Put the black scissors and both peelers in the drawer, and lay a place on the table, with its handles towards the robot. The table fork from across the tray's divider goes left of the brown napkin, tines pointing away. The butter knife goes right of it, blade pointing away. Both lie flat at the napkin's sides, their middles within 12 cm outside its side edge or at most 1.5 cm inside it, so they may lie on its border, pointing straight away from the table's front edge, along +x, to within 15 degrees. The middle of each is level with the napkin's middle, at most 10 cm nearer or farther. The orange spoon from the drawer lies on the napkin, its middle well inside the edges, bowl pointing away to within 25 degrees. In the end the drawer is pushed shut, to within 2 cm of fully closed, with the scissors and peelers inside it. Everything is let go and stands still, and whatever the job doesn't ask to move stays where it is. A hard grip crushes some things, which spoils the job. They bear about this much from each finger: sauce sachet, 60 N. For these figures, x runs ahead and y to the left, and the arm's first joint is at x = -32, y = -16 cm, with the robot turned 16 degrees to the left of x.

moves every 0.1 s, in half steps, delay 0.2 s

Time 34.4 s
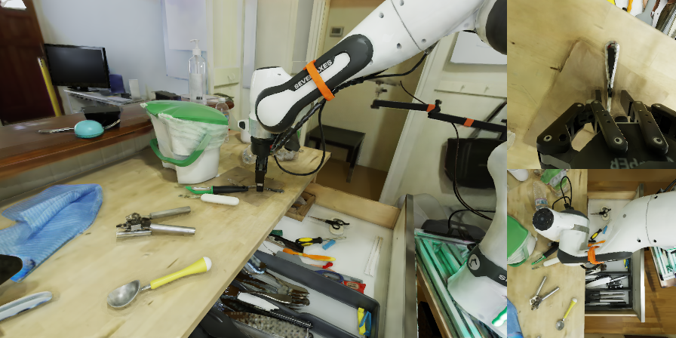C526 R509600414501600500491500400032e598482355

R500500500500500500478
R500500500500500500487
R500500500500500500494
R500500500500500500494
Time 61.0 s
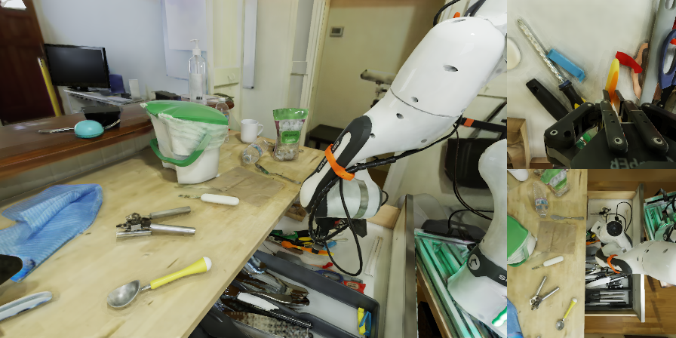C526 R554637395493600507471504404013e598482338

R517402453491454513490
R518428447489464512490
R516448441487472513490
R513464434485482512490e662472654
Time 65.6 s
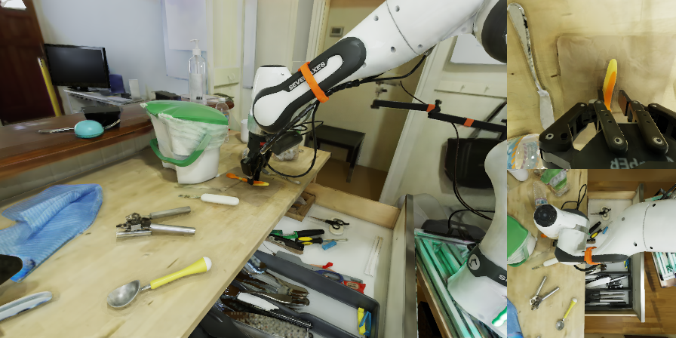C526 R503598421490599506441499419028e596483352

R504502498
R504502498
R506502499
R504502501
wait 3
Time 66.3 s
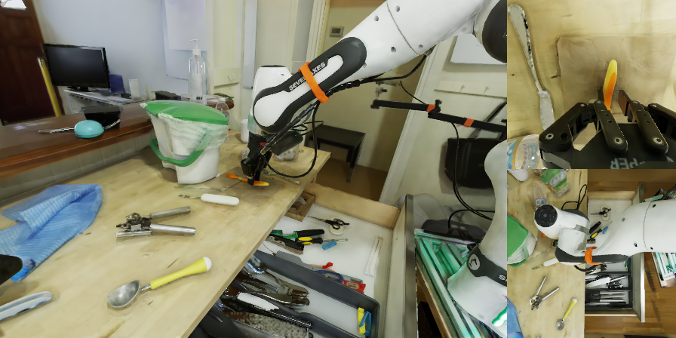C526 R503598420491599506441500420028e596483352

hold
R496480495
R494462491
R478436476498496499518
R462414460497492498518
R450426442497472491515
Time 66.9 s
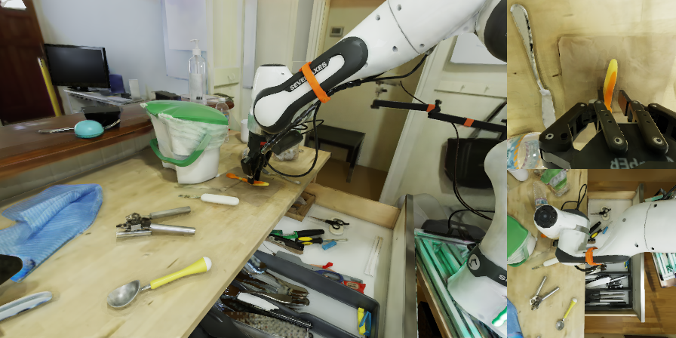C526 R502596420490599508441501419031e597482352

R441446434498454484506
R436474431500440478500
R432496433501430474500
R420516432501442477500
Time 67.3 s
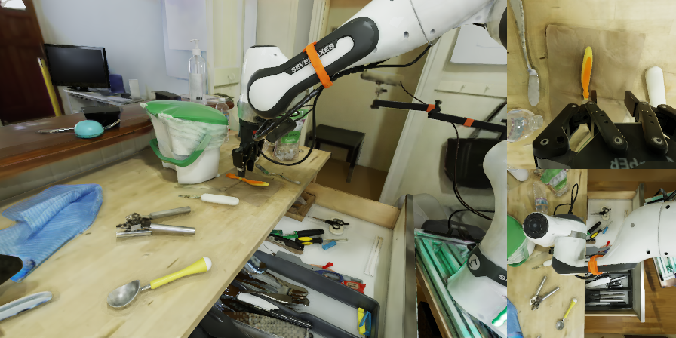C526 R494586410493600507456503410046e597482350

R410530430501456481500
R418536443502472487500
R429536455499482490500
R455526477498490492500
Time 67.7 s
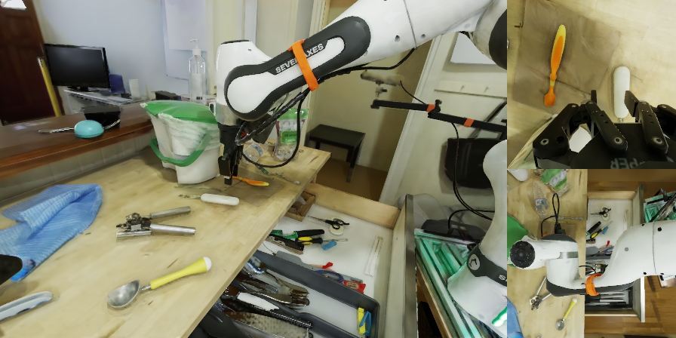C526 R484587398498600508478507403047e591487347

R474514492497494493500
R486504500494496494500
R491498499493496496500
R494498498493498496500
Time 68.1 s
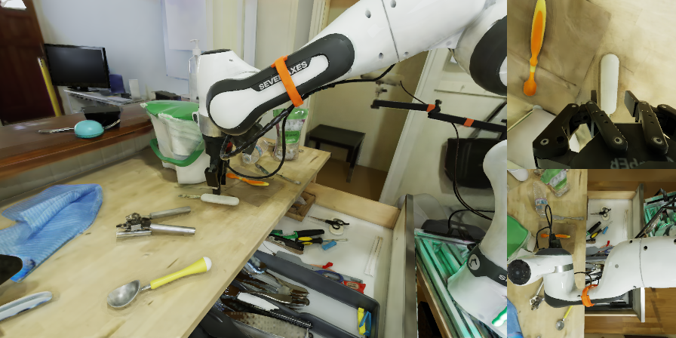C526 R479591395500600510481509402047e586491346

R496500499493498496500
R494502498495496497500
R492506497494496498500
R493506496
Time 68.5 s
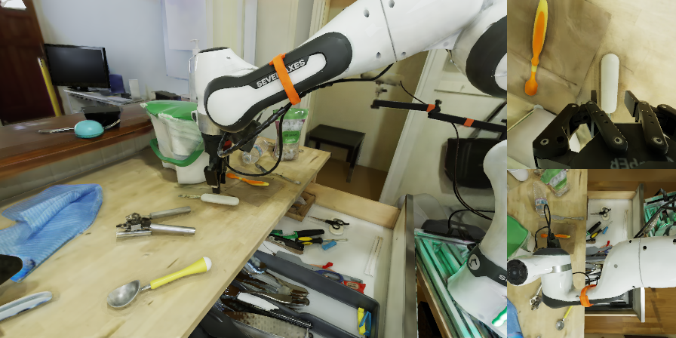C526 R479590396501600508481508402046e585492346

R497504498
hold
hold
R501496498
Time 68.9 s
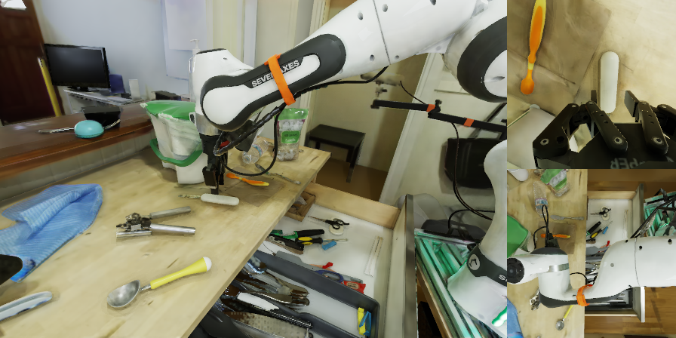C526 R478591395502600507482507402047e584493347

R503496499
R504498498
R504498498
R504498498
R504498498
R504498498
R504498498
R504498498
R504498498
R504498498
R504498498
R504498498
R504500498
R504500498
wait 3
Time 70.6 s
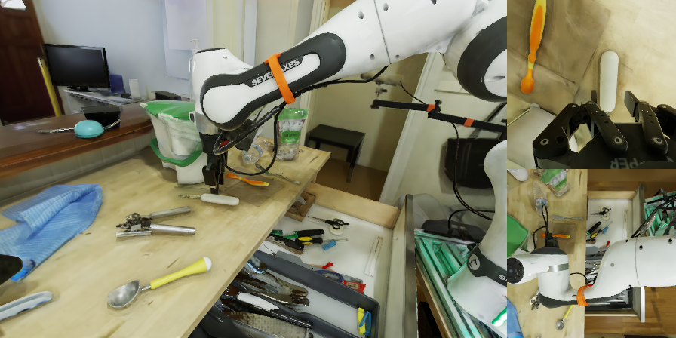C526 R478591395501600506482506402046e584493347

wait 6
R498518503502496501500
R496534502502494501500
R493548503502494501500
R489556505502494501500
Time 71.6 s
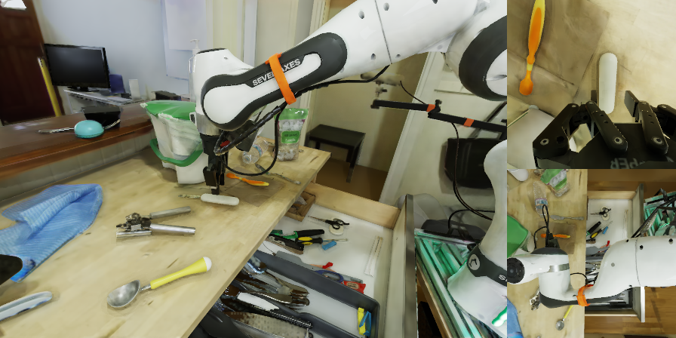C526 R479592395502600506483506402046e584493347

R486554507
R483550511
R481538514
R481526514
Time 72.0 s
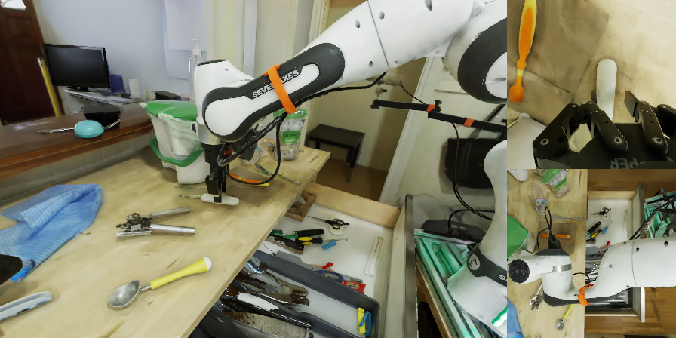C526 R480598393503600506485506401046e583494347

R481518514
R481512514
R481512514
R485512512
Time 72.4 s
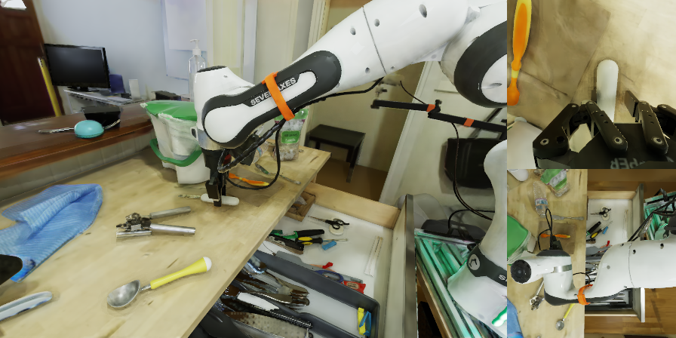C526 R479599394503600506485506401046e583495347

R490508508
R492504504
R494498501502500501460
R496496499502500501460
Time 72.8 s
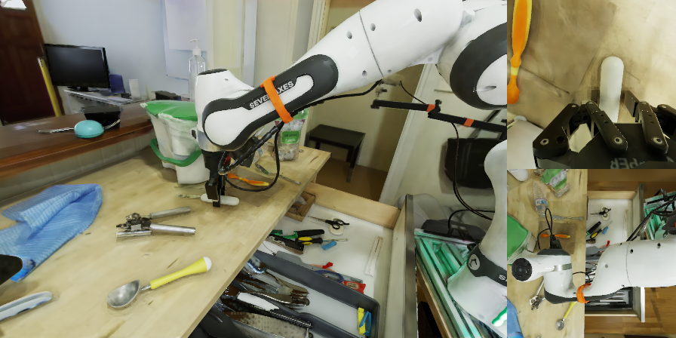C526 R479601395502600506486507401046e582496347

R496496499502500501460
R498498499500500500466
R498498499500500500472
R498498499500500500472
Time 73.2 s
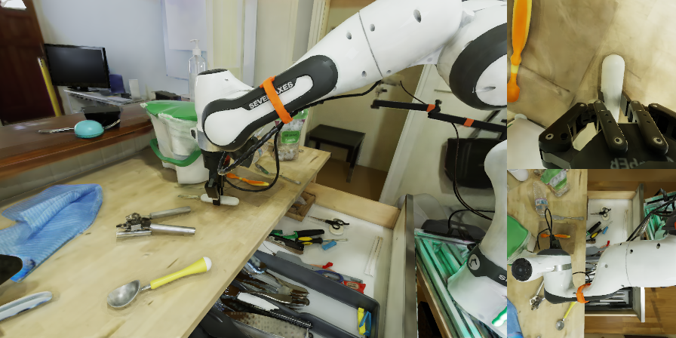C526 R478601395501600507486507401029e582496347

R498498499500500500472
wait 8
R507484497
R512468493
R534440482
R554412469
R598408447501504496490
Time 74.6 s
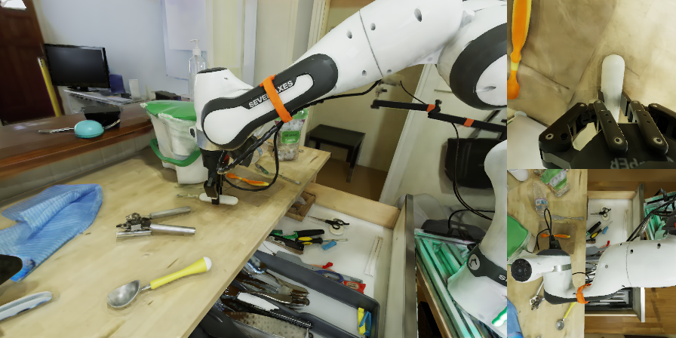C526 R477599395500600507486507401029e584494346

R634414429499506494490
R668438408499512494490
R690460396496514495490
R699476390495516497490
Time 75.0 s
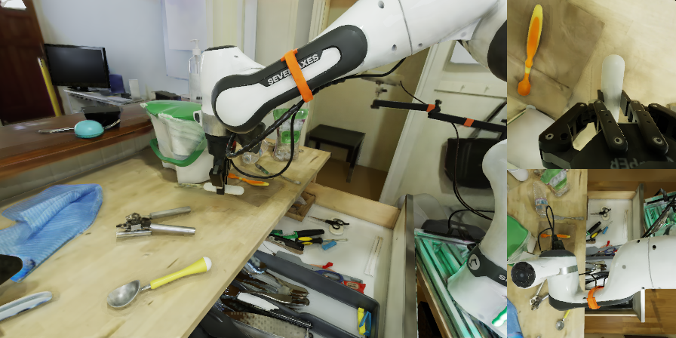C526 R486586388500600509485509401029e594485345

R700484388494518501490
R697486389493522503490
R695484388492524504490
R692492386494526506490
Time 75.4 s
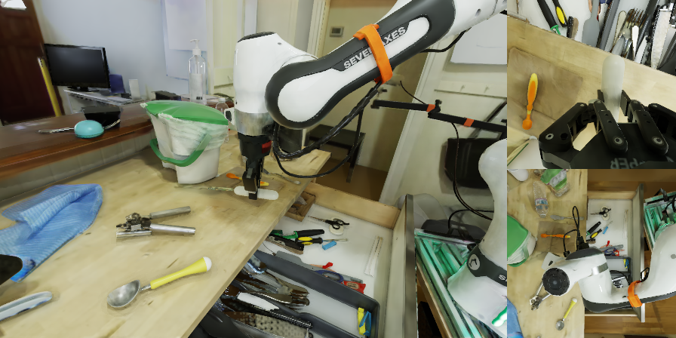C526 R509583375504599509477510403029e615473347

R688498385494526506490
R673526392494524506490
R659550402495522504490
R629594423497518505490
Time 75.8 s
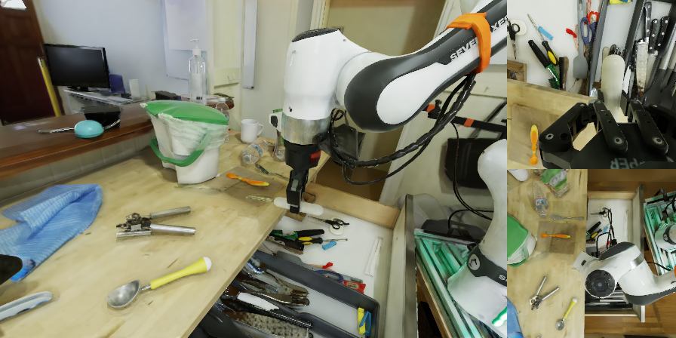C526 R533582360506600507465509407029e637467355

R603626439499516504490
R573656460499514504490
R551674474502514501490
R527678496504512501490
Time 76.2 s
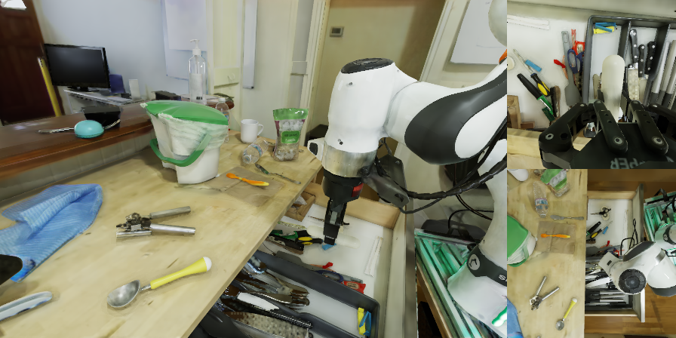C526 R548596349504600504457505410029e642467357

R510678514504514501490
R500670522506510499490
R499660523506506499490
R502634518508500498490
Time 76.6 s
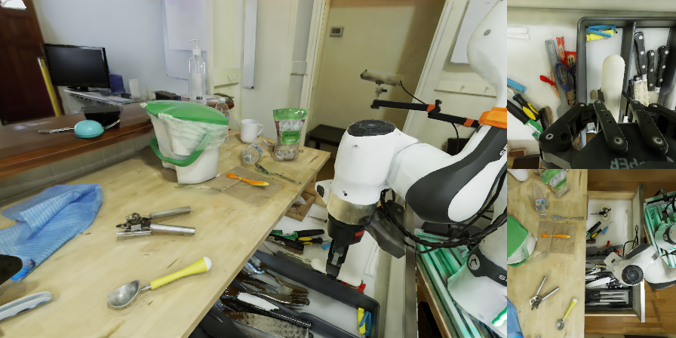C526 R550620348502600503451503413029e627469349

R502612511507498497490
R500584507504496498490e409548475
R501564506e432538493
R500538507
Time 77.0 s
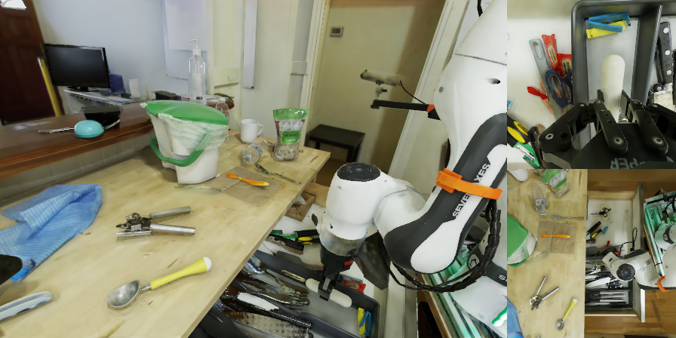C526 R551638349503600505450506414029e608476339

R501520506
R503508502
R504502498
R507500497500498500514
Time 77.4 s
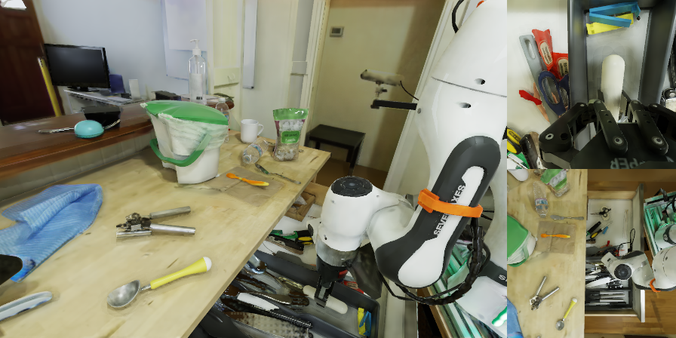C526 R550643350503600506450507414029e601479338

R508500498500498500510
R508500498500498500510
R508500498
R508500498
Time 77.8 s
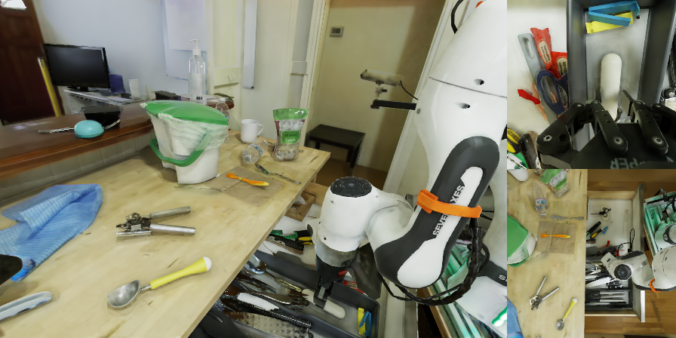C526 R550643350503600506451507413039e601480338

R507500500
R507500500
R504500501
hold
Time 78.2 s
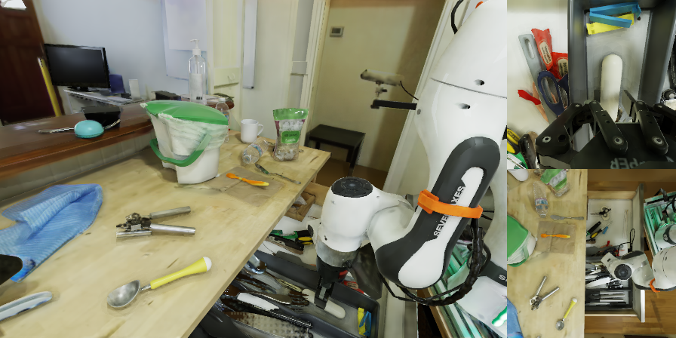C526 R550643350503600506451507413039e601480338

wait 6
R497482498
R495466497
R476442496501500503487
R463422494502498501487
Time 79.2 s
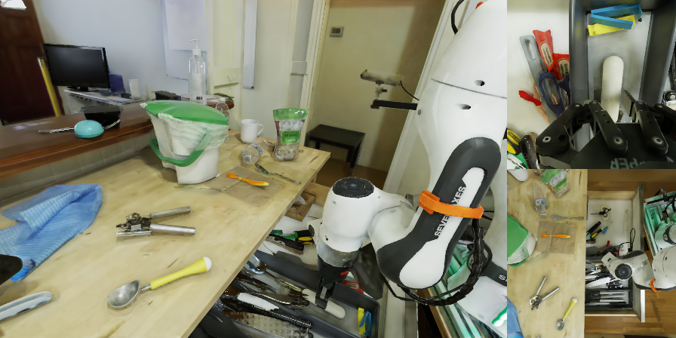C526 R550642350502600506451506413039e603479338

R443426495501488513491
R423438497503478524500
R421462503507468536500
R423482507510458543500
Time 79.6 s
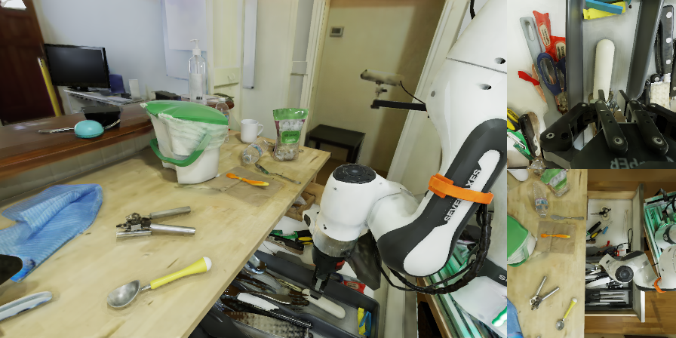C526 R542633349494600506456503410026e607476338

R425500512512456544500
R422514515512454544500
R407528520510466531500
R396540522507478519500
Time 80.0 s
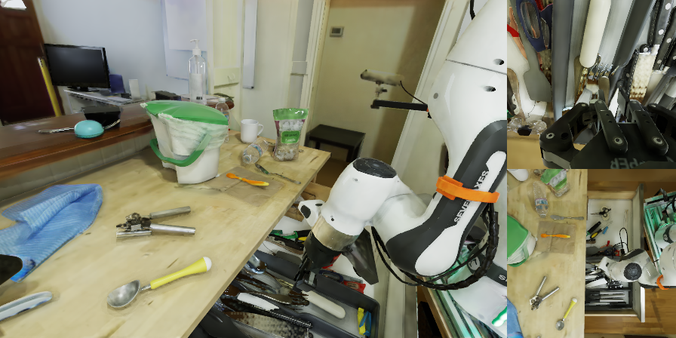C526 R528628349468595506476499403026e605477339

R400542520504488508500
R408540515502492504500
R436534510
R461528505
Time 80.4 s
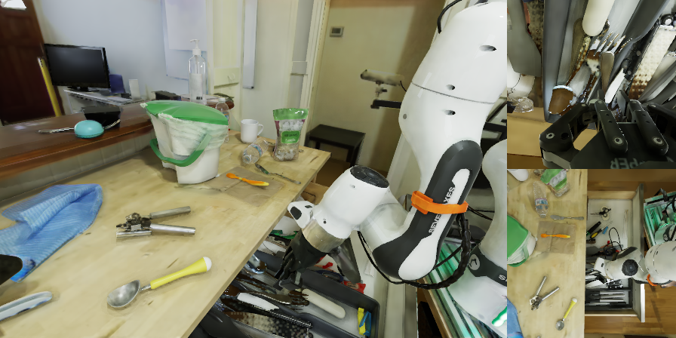C526 R517631352460591506484499401026e597482341

R479520503
R486516500
R487512501
R491510503
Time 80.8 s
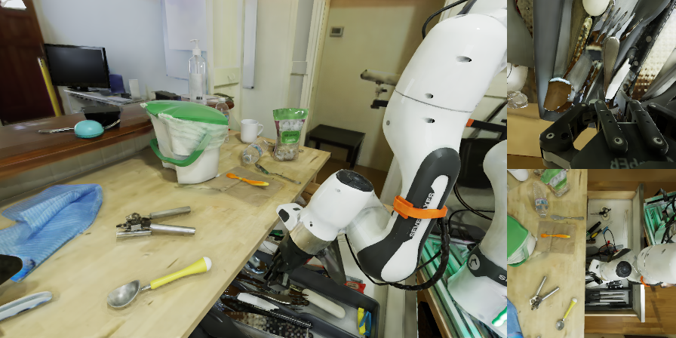C526 R513633353459591506485500401026e593486342

R493508503
R497506501
R499504497
R502500497
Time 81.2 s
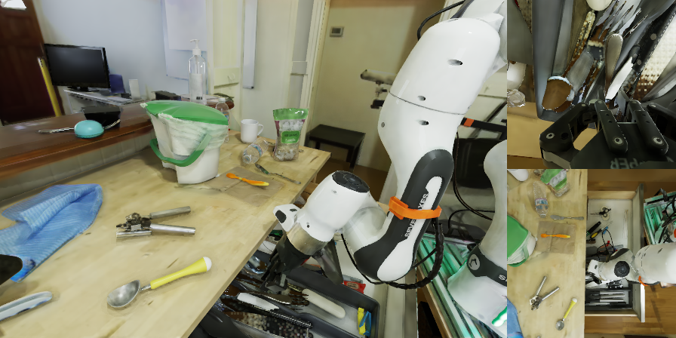C526 R512634353459591506487500401026e591487342

hold
hold
hold
hold
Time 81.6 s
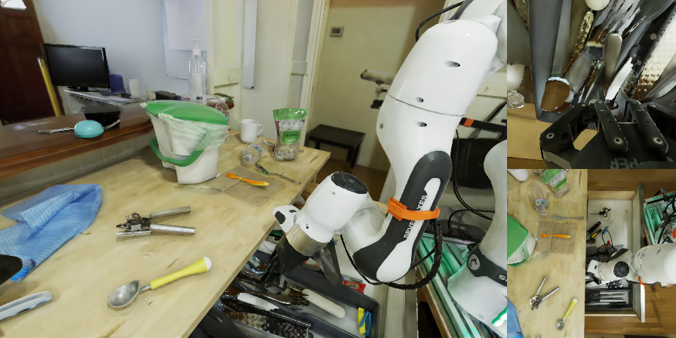C526 R512635353460591506486500401026e591487342

hold
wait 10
R500514500
R496530499500502500500
R496542499
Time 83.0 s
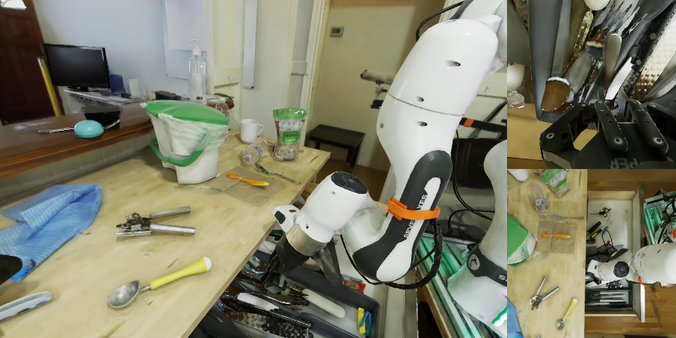C526 R512635353460591506486500401026e591487342

R493550500
R488550499
R482546498
R478542497
R478540497
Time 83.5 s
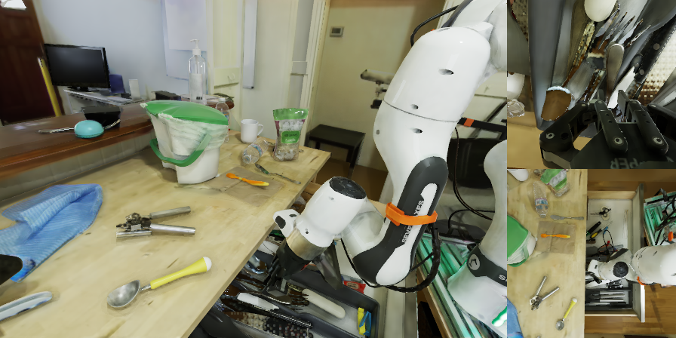C526 R513639353462592506485500401026e588489342

R479534498500502507500
R479526498500502507500
R479520498498502506500
R481516497
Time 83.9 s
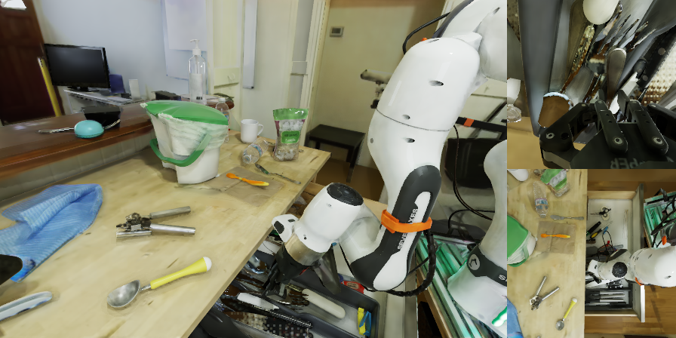C526 R513642353462592506485500401026e586492341

R482514498499500504474
R484516499499500504474
R486516500499500504477
R490512501499502504486
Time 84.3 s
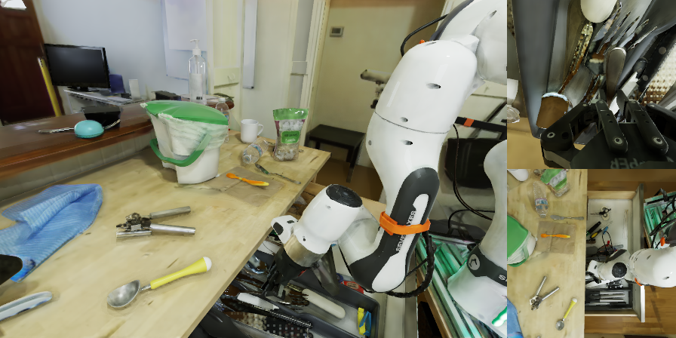C526 R512643353462592506485500401014e585493341

R493510503501502503490
R496506502500500500490
R496506502500500500490
R496506502
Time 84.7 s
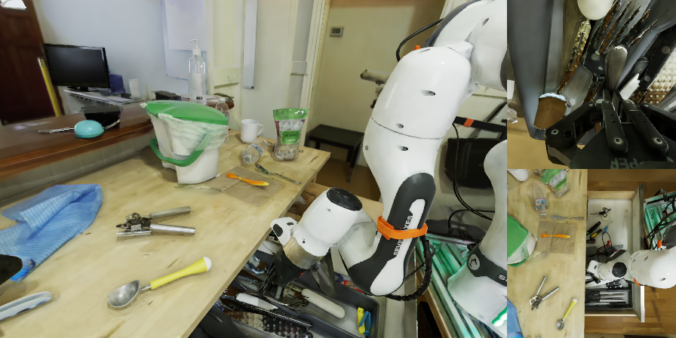C526 R511644353460591506484500401011e584494341

R496506502
R496506502
R496506502
R496506502
R496506502
R496506502
R496506502
R496506502
R496506502
R496506502
R496506502
R499490502
R500472500
R510438492
R519402486
R551382464499500490490
R587376445499498480490
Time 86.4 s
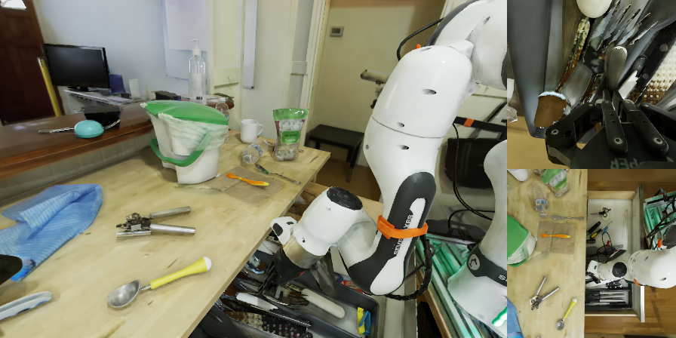C526 R510641352458591506484499401011e588491340

R627382421496498459490
R654388406492496444490
R656396407489496445490
R649400414488496453490
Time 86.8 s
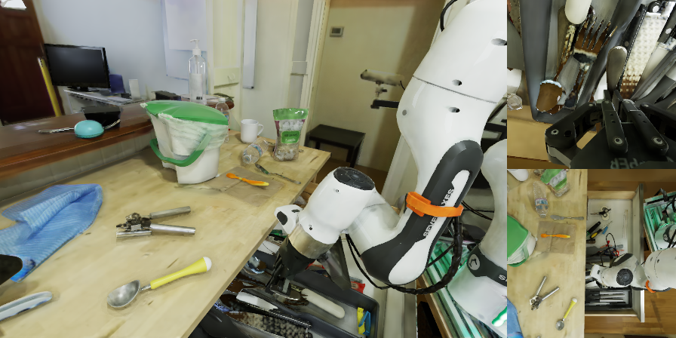C526 R519628343472596506484502401011e602479339

R628400449491500470490
R612398474495502482490
R599376503497504493490
R593354523500506500490
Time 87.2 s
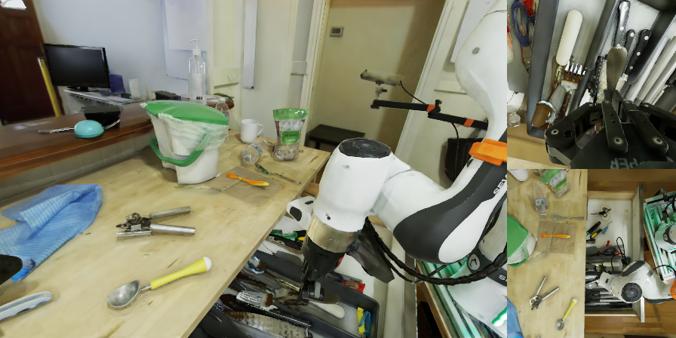C526 R535613332490600502484501401011e626469345

R577340547500508507490
R562338566502510511490
R533364584503514514490
R506392595506516516490
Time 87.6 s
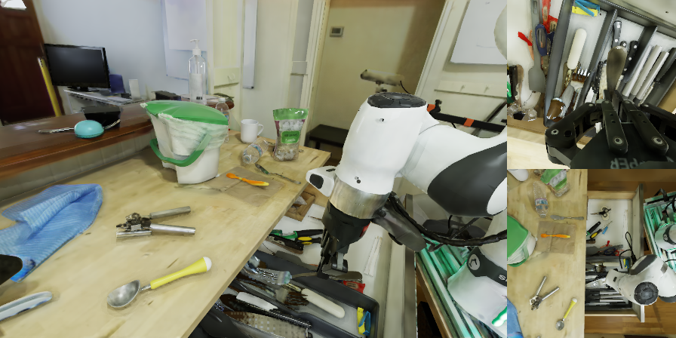C526 R539594337488599503480501402011e643467353

R467438610507518519490
R436472621509522518490
R405494627510522521490
R386508628510524521490
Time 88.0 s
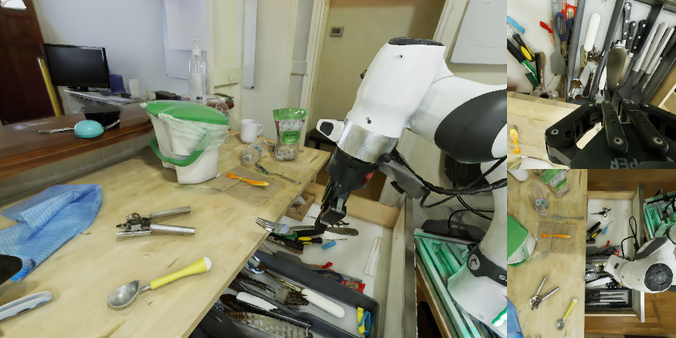C526 R534580352477597506471499404011e654467357

R376518628512520518490
R368522628512518515490
R368528626511514509490
R369530624510510507490
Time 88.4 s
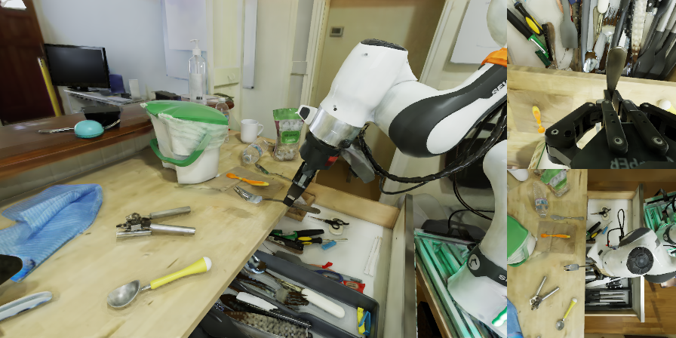C526 R518580370466593512460497408011e642467355

R384552605508504503490
R398570588506500502490
R424578563506498499490
R448578542507496497490
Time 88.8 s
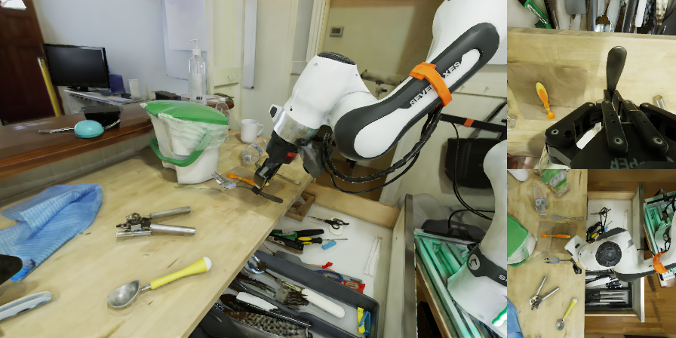C526 R501586385463592516454497411011e623470352

R464564524504494498490
R476548515504494498490
R485522512503494499490
R492504509503494499490
